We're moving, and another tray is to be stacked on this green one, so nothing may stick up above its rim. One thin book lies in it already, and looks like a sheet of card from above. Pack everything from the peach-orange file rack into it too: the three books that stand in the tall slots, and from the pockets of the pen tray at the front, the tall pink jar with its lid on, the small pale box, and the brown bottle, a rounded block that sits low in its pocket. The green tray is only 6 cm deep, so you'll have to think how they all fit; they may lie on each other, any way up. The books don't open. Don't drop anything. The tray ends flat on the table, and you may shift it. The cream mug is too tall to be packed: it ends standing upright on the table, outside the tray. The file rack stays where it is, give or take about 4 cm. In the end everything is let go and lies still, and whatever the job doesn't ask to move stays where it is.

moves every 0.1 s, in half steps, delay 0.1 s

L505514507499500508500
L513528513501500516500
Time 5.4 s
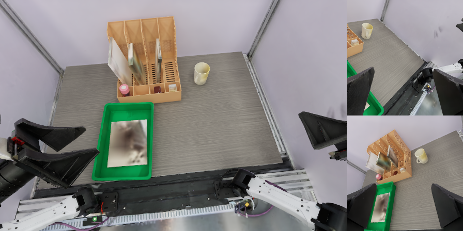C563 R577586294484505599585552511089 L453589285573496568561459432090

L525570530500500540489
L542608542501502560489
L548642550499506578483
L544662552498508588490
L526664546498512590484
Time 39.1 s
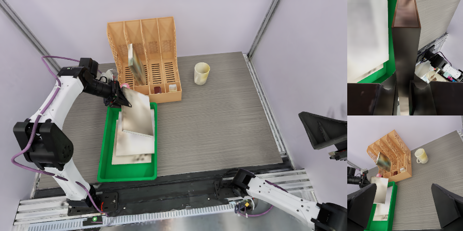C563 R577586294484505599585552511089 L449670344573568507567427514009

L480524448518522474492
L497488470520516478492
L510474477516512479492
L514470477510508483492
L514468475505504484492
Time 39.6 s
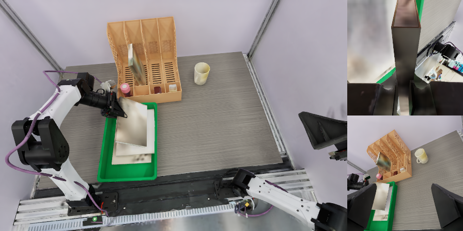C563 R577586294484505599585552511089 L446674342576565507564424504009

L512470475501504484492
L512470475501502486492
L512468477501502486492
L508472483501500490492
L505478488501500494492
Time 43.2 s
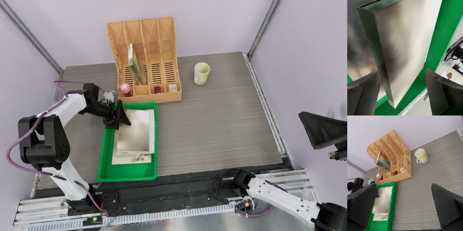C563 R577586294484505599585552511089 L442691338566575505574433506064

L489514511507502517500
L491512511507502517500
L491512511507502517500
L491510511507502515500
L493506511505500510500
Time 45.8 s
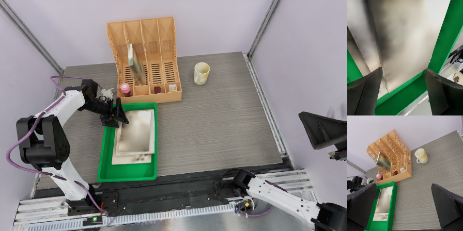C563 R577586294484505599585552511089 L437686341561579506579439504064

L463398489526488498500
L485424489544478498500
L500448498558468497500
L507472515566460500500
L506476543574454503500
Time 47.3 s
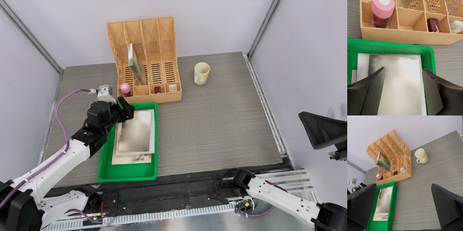C563 R577586294484505599585552511089 L448669353510539591596471502055

L477438622545450532500
L489414644542464522500
L502404659533480511500
L508414663524492506500
L498438632514496503500
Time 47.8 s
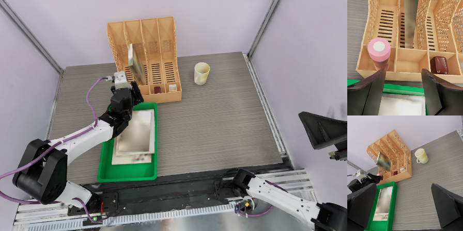C563 R577586294484505599585552511089 L453662378493525597598483511054

L496464596506500505500
L490490545
L490500519499498506500
L485498509502494504500
L481494508504492504500
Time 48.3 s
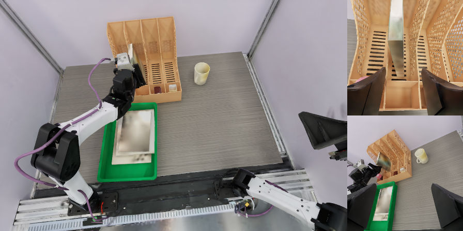C563 R577586294484505599585552511089 L455659389496524597598483508054

L479492508504492504500
L479492508504492504500
L481492508504492502500
L483492509504492502500
L487490507504494500500
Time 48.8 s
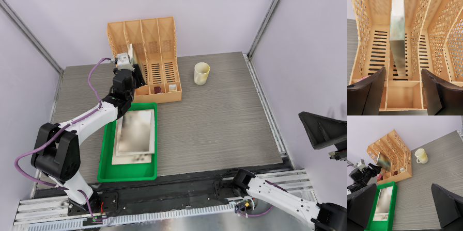C563 R577586294484505599585552511089 L453659390495524597598485509054

L492490503504494500500
L496490502
L500492502
L502492502
L504494500
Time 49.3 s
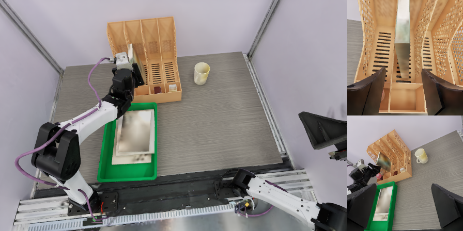C563 R577586294484505599585552511089 L452658390492523597598486512054

L504496500
hold
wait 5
L503502508502502498500
L504502518
L505516539
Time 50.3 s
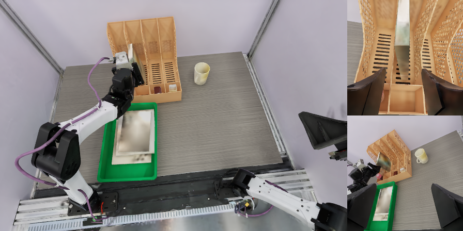C563 R577586294484505599585552511089 L452658391492522597598485511054

L503528554
L496542564
L492550566
L490548563
L495540562498504500500
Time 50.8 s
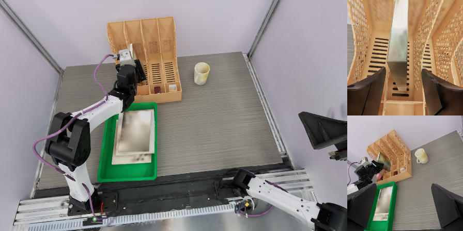C563 R577586294484505599585552511089 L452666404491522597598485513054

L496528548
L497518536
L496510518500502500460
L497504508500502500460
L498504504498502502460
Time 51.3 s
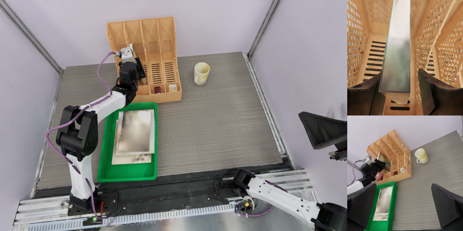C563 R577586294484505599585552511089 L452669409491522597598484513021

L498504502498502500480
L498504502498502500480
L498502502498502500480
L498502502
hold
L500490502504502502490
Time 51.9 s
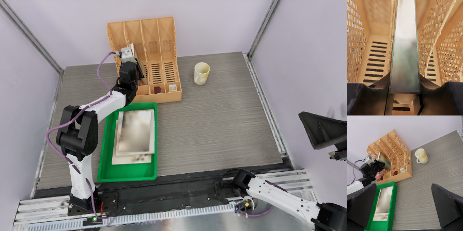C563 R577586294484505599585552511089 L452669409491522597598485512021

L502478502510502505490
L506442503521500510490
L510406503535500515490
L514360503535498517490
L518316504537496517490
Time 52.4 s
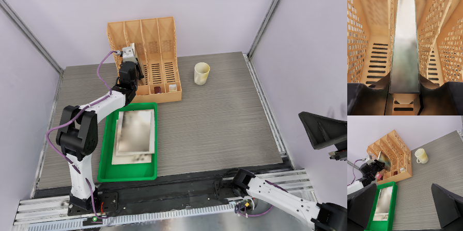C563 R577586294484505599585552511089 L452667409492521597599494509021

L522278502533494515490
L524242498533494513490
L521256462531494509490
L513288423526494506490
L505338372517494508490
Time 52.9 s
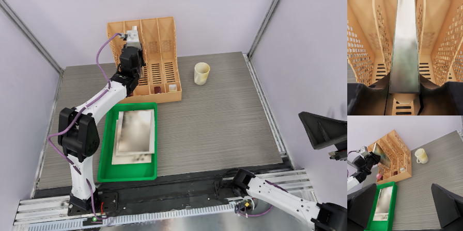C563 R577586294484505599585552511089 L458645410492514599600503508021

L502362340515494509490
L498382321510496525490
L494390321507498537490
L486402338501502552490
L475420349495504562490
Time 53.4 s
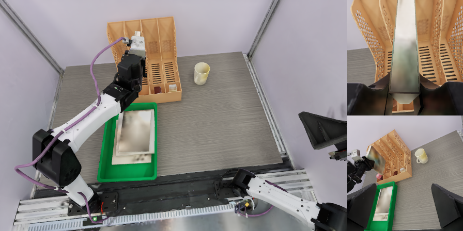C563 R577586294484505599585552511089 L463634382495518598597522501021

L463446372488506569490
L456470388481508575490
L450494405475510578490
L451508415473512580490
L455526418471514578490
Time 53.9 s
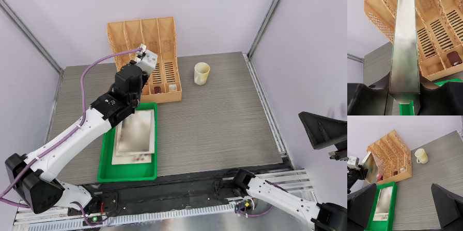C563 R577586294484505599585552511089 L460632364496532595579559483021

L461534416471516578490
L466550413471516576490
L470560413473516576490
L472578413475514576490
L472588413477514576490
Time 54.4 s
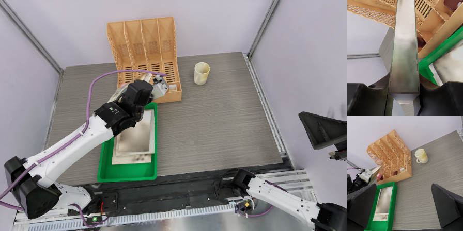C563 R577586294484505599585552511089 L460649351494553585543578454021

L471592417481512577490
L473594421483510575490
L471570441490506565490
L470552457495502556490
L464518475502496540490
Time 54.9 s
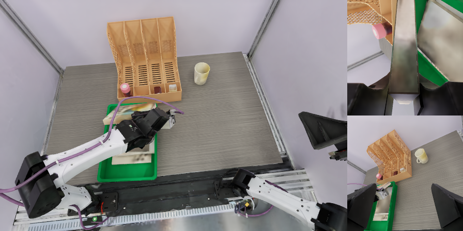C563 R577586294484505599585552511089 L463670337487565575509576436021

L461492487511492531490
L459478492514492525490
L460478495514492523490
L462478495514492523490
L462478493514492523490
